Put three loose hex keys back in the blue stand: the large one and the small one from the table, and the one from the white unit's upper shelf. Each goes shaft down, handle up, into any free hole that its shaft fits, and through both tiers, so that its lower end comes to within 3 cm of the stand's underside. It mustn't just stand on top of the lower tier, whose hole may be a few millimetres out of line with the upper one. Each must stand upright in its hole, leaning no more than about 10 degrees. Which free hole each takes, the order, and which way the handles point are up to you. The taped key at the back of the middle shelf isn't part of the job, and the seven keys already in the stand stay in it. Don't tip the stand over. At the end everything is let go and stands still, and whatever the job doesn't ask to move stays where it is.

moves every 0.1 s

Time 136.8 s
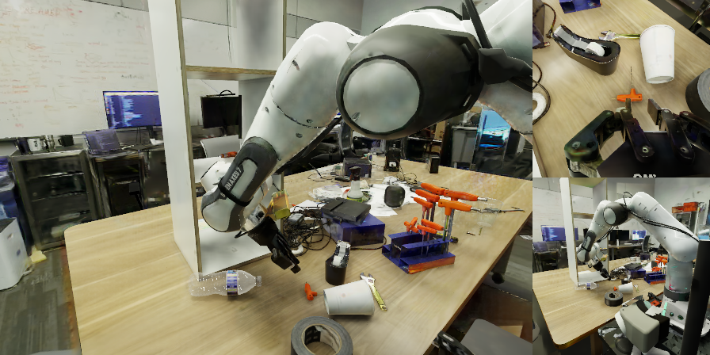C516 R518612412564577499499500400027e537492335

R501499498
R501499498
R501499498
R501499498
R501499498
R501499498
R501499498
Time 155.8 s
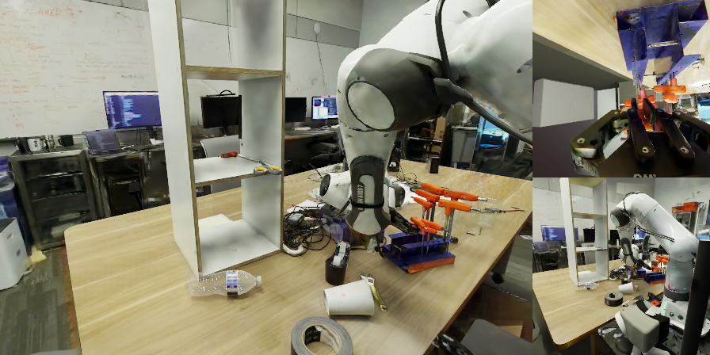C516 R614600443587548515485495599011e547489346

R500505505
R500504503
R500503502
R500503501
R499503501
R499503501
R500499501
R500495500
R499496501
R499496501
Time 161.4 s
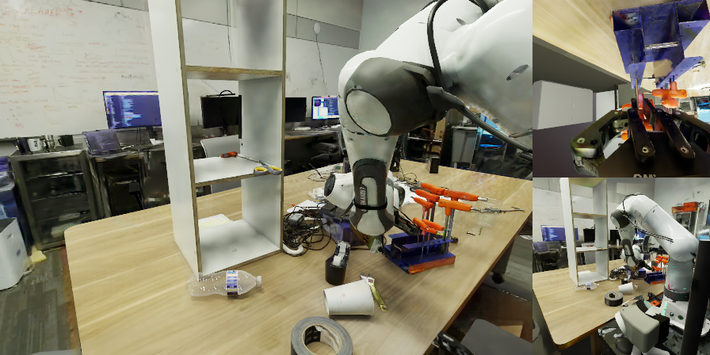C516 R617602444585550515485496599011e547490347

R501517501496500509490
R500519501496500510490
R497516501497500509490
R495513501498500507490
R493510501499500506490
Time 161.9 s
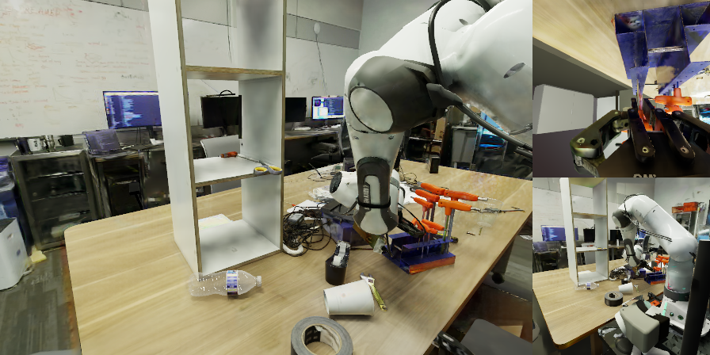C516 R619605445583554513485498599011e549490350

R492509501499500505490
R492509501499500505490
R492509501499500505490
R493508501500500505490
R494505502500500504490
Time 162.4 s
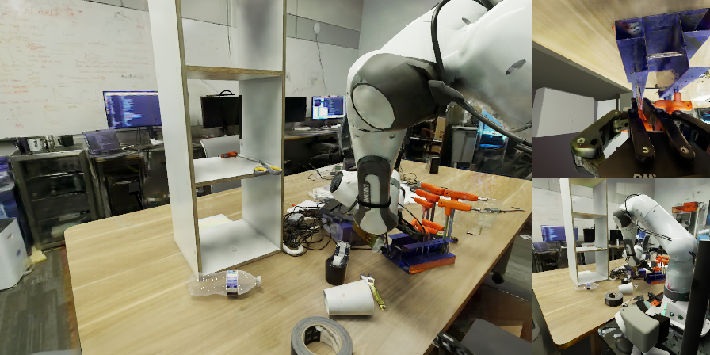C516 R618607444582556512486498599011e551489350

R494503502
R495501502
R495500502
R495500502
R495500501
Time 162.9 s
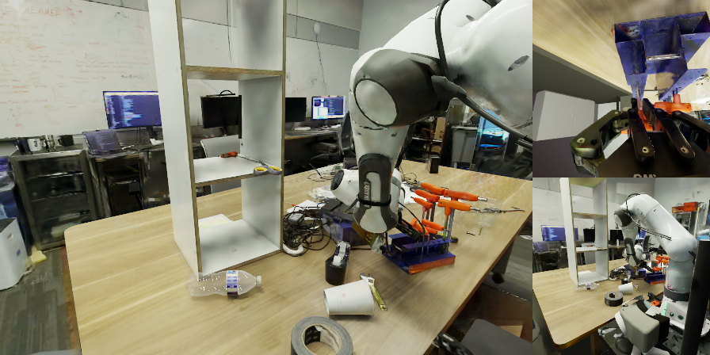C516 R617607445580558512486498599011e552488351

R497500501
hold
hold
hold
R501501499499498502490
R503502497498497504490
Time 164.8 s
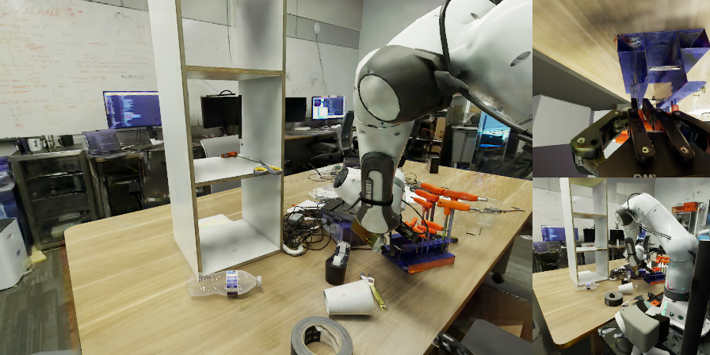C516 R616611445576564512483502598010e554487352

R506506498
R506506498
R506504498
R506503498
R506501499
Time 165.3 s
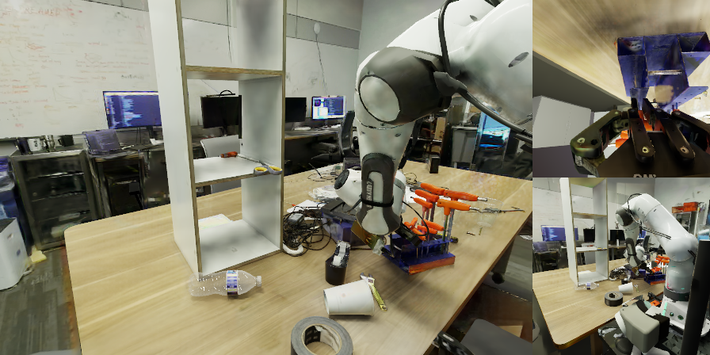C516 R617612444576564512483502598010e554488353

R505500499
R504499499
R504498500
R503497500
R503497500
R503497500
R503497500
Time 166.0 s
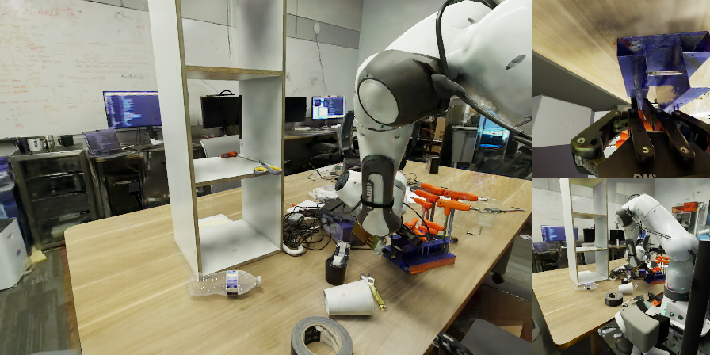C516 R617613444576564511483503599010e554489353

R502497500
R501497500
R501497500
R501497500
R501497500
R501497500
R501497500
R500498500
R500498501
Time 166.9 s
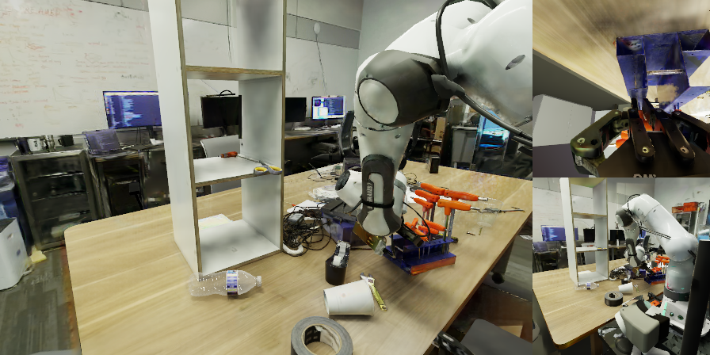C516 R618612444576563511484503599010e554489353

hold
hold
hold
hold
hold
R499501500500500500514
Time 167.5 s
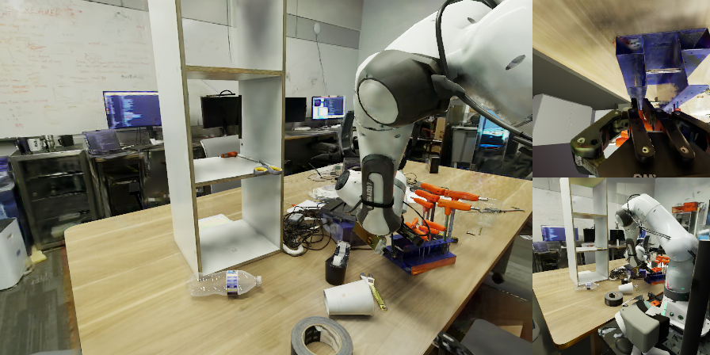C516 R618612444577563511483503599010e554488353

R499501500500500500511
R499501500500500500511
R497502500
R496502499
R496503499
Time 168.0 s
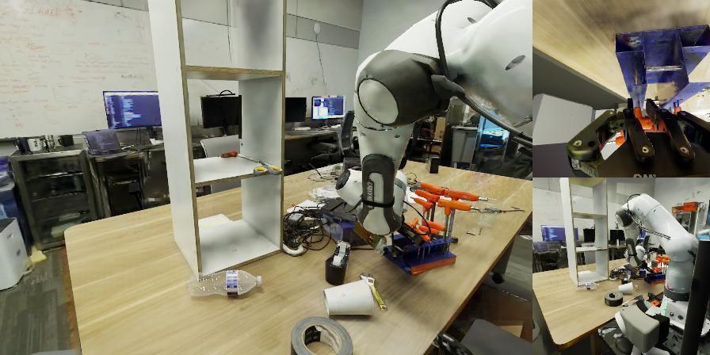C516 R619611444577563511484503599021e554488353

R497503499
R498503499
R498502499
R499501500
hold
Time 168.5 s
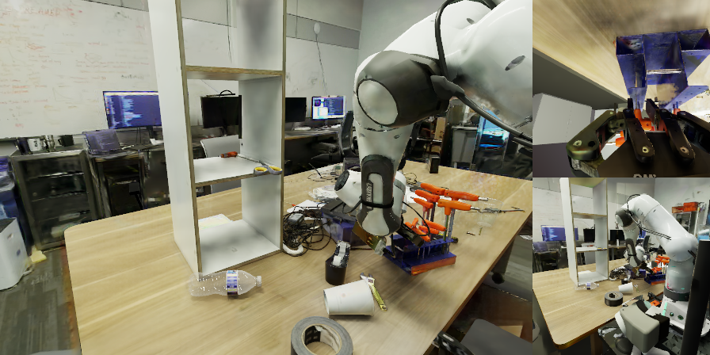C516 R618612444577563511483503599021e554489353

R500499500
R500497500
R500496500
R500495499
R500495499
R500495499
R500495499
R500495499
R500495499
R499495499
R499497499
R499498498
hold
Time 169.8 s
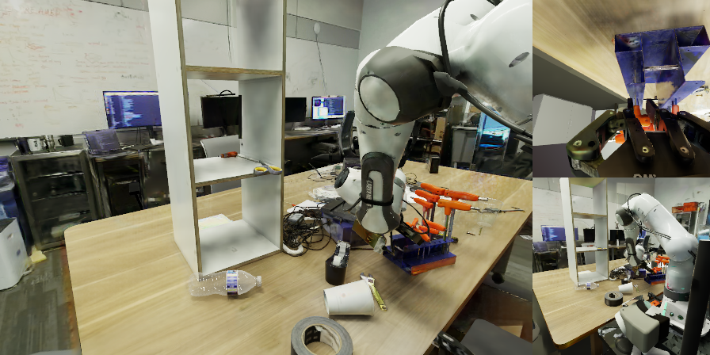C516 R618611444577563511484502599021e554488353

R501501498
R501501498
R501501498
hold
hold
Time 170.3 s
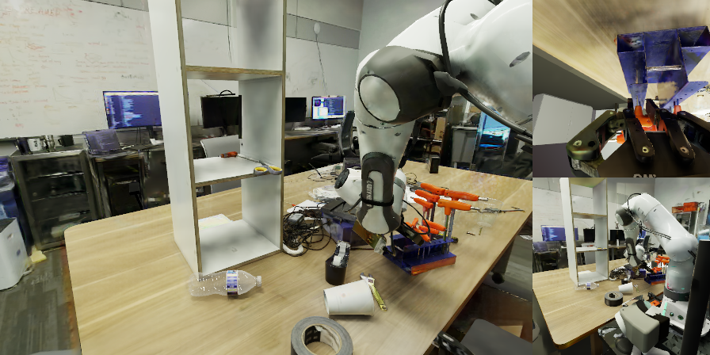C516 R618611444577563511484503599021e554488352

hold
hold
hold
R500500501500499500479
R500500501500499500479
R500500501500499500483
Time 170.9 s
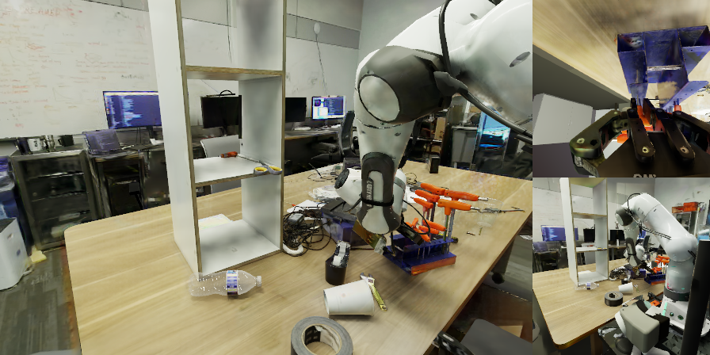C516 R618611443577563511484503599012e554488352

R500501501500499500488
R500501501500499501489
R500501501500499501489
hold
hold
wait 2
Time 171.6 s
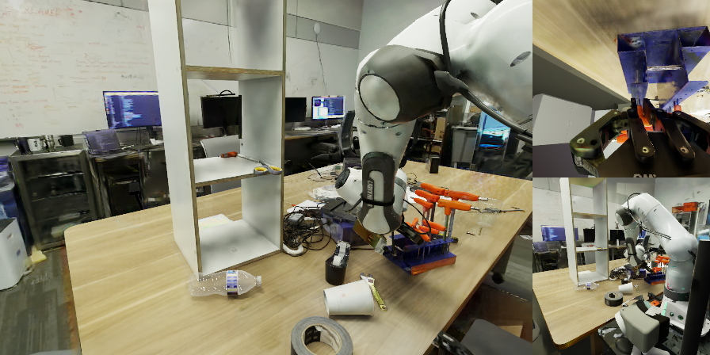C516 R618611444576563511483503599012e554487352

hold
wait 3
R500500501499500500490
R500499501498500500490
R500498501495500501490
R501498502493501502490
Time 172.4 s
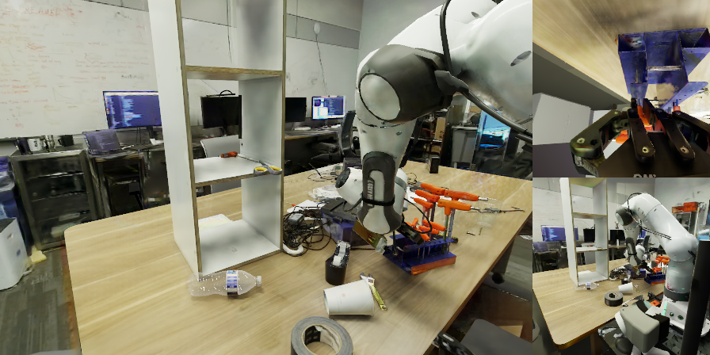C516 R618611444576564511481505598011e554487352

R501499502494502502490
R500500501495503502490
R500501501497503501490
R500501500498504500490
R500502500498504499490
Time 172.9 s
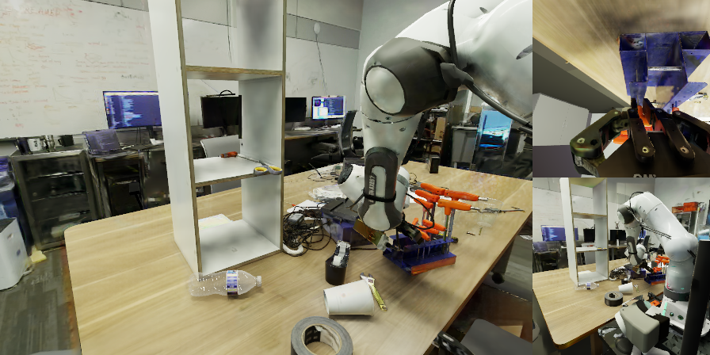C516 R618611444574566510480508598011e557486353

R500503500498504499490
R500503500498504499490
R500503500498504499490
R500503500499504499490
R500503500499504499490
R501502500499503499490
R501501501
R501501501
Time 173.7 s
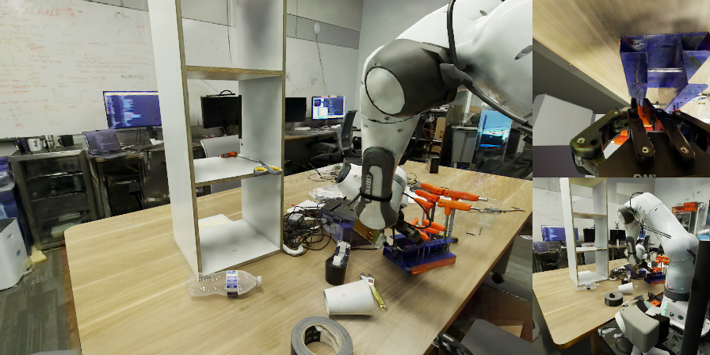C516 R618611444575566507483509598011e557486354

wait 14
R500499500
R500501500
R501502500
R501503499
R501503499
R501503499
R501503499
R501503499
R501503499
R501503499
R501503499
R501503500
R500502500
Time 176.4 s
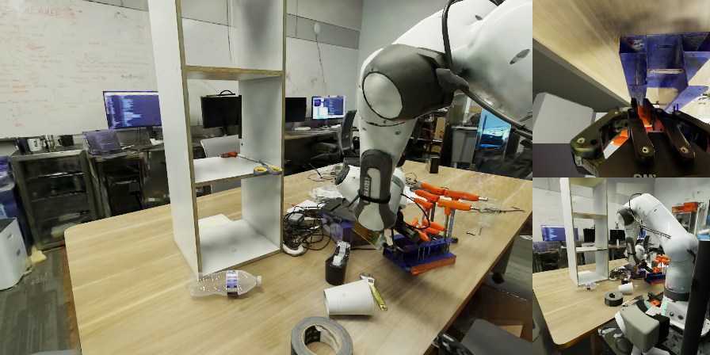C516 R618612444575565507483509598011e556487354

hold
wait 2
R500501500500500501514
R500500500500500501511
R497499499500500501511
R494498499
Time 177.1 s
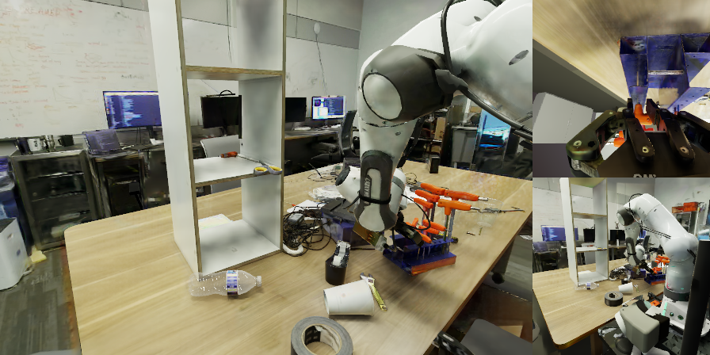C516 R618612444575565507483509598022e556488354

R488497497
R482496496
R474492493
R469487491
R467475489
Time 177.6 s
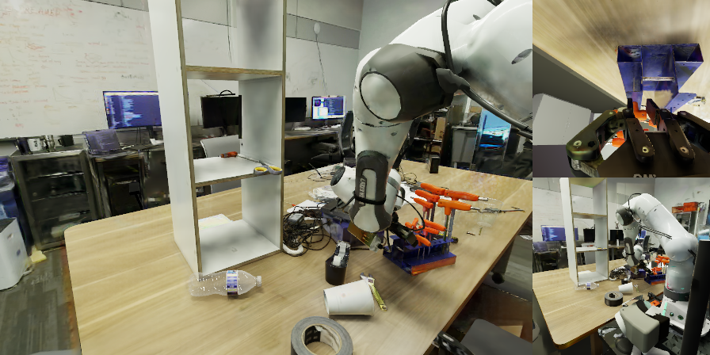C516 R612612444575566508481508598022e555487352

R467463487
R471449487
R476439487
R482437487
R486438486
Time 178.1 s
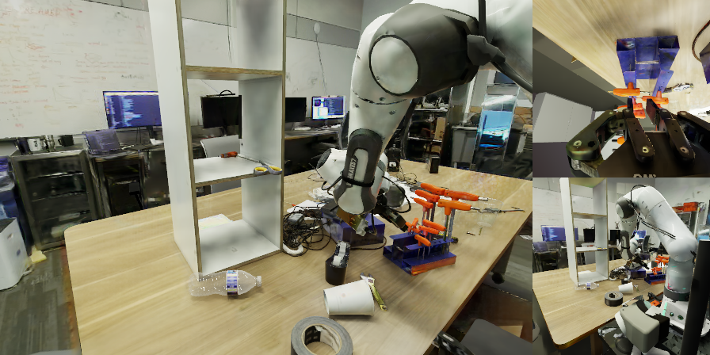C516 R603596443575565509483506598022e555479345

R492455486497501501500
R496471487497500500500
R499484488496499499500
R501490490496499498500
R501491492497498498500
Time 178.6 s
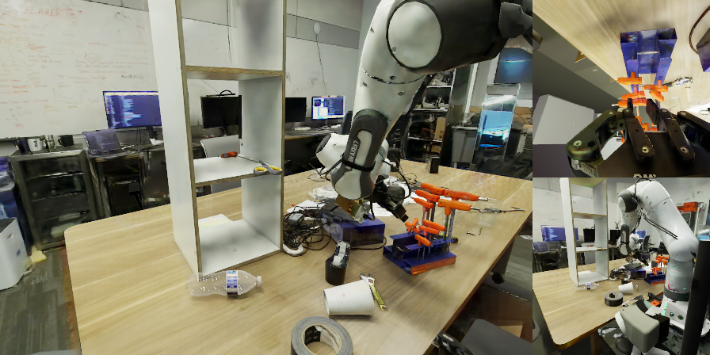C516 R601589442574567507484506599022e558474341

R500491493497498498500
R499491495498498498500
R499492496
R500495498
R501497499
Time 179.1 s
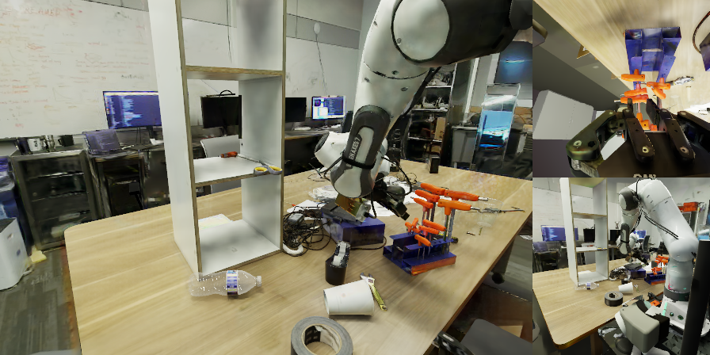C516 R601587440575566507483509598022e559472339

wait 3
R500502502
R499501502
R499501502
R499501502
R499501502
R499501502
R499501502
R499501502
R500501502
R500501502
R500501502
R500501502
R500501502
R500501502
R499501502
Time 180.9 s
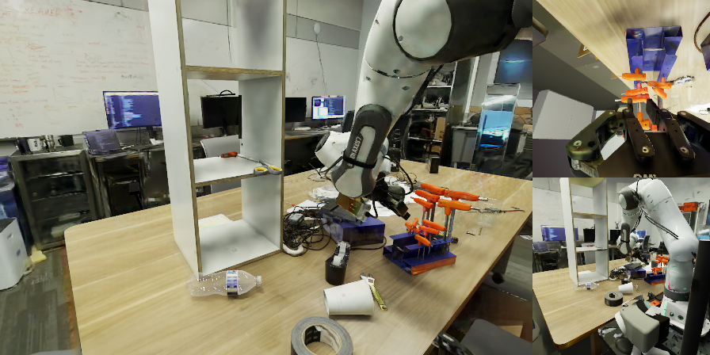C516 R601587440575565507483509598022e559472339

hold
hold
hold
hold
hold
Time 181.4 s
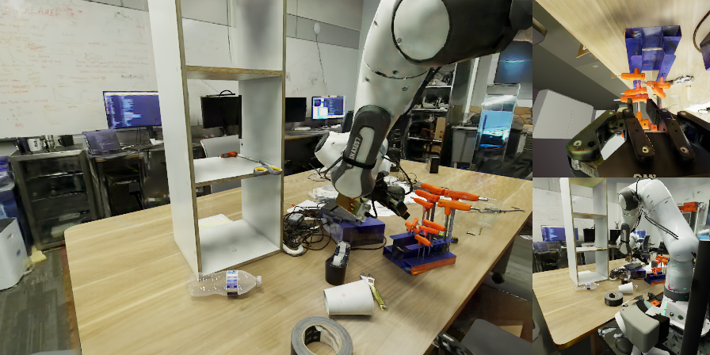C516 R601587440576565507483509598022e559472339

hold
hold
hold
hold
hold
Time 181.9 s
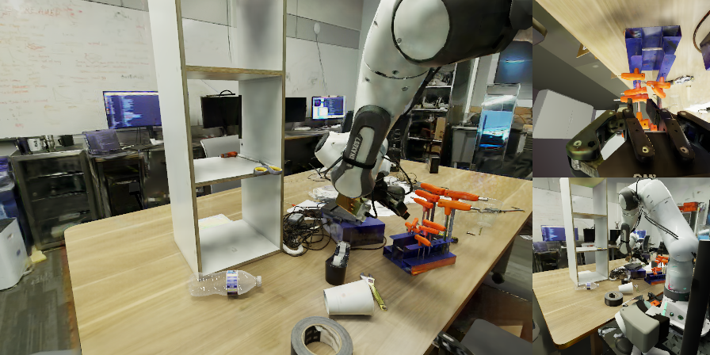C516 R601587440576565507483509598022e559472339

done
